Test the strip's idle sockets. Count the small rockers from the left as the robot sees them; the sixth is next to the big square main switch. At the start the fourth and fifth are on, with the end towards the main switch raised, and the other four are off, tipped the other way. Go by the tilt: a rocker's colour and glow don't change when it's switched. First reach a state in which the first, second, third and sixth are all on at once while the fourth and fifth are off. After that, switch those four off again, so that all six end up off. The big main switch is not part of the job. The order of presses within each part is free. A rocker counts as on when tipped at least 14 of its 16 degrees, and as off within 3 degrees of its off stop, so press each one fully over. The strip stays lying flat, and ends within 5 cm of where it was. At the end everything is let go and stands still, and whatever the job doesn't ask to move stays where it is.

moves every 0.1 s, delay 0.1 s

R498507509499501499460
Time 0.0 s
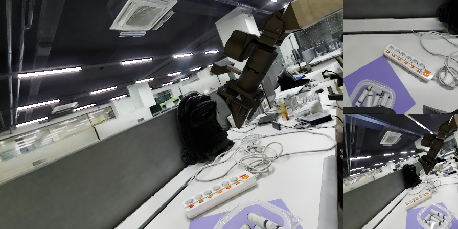C503 R542534381450569553572498570075

R495514518498501498460
R492525528496502497460
R490534531494501495463
R491533527494501495484
R490531526495500496500
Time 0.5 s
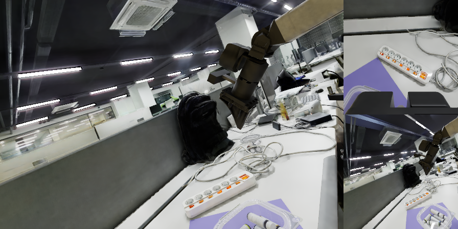C503 R540540390454571554575498566000

R489529528495500496500
R489531529495500496500
R490535528494500496500
R490536527494501496500
R490535527494501496500
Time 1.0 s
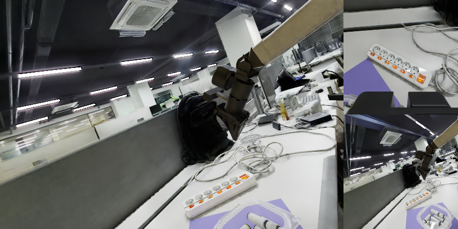C503 R536551402459576551577498564000

R490536527495501496500
R490538527494501496500
R491538526494501496500
R491540525494501496500
R491542524494501496500
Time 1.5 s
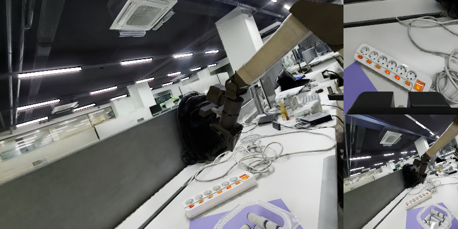C503 R533564414464580548579498561000

R491542522495501496500
R493545520494501495500
R494546518494502495500
R496545517494502495500
R499536511495502496500
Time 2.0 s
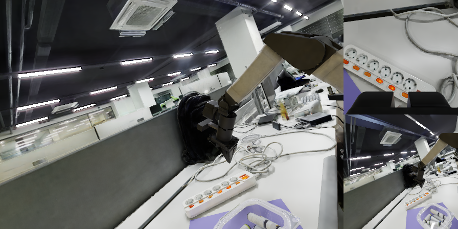C503 R529578423469584544580499560000

R500532507496502497500
R500529505497502497500
R500529504497502497500
R501530502496502496500
R502529501496502496500
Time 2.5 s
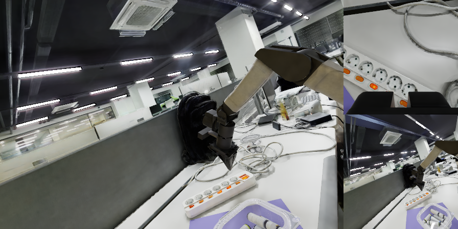C503 R527586426471586542580499559000

R502525501497502497500
R503523501497503497500
R503523501497503497500
R503524501497503497500
R503524501497503497500
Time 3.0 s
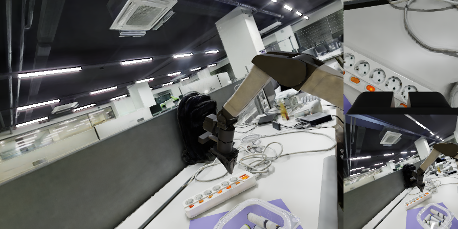C503 R527590427471587541581499559000

R503521500497503497500
R503517500498502497500
R504515499498502498500
R504514499498502498500
R504515499498502497500
